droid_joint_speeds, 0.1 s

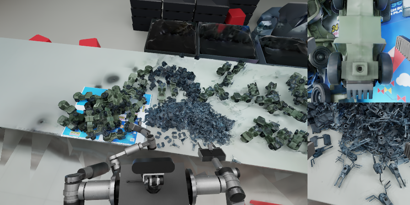R joints 64 -69 -68 -139 29 63 3, 315 -400 183, 80 0 -60, 0 -100 0, 92. L joints -114 -116 156 -53 39 97 -45, 536 145 98, 65 46 -61, -8 -75 -66, 86. Camera -105 9 1384, 55 -3 -83, -4 -100 1

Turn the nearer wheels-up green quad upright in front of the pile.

[0.00, 0.00, 0.00, 0.00, 0.00, 0.00, 0.00, 0.00, -0.14, -0.08, -0.20, 0.48, 0.00, -0.31, -0.09, 0.08]
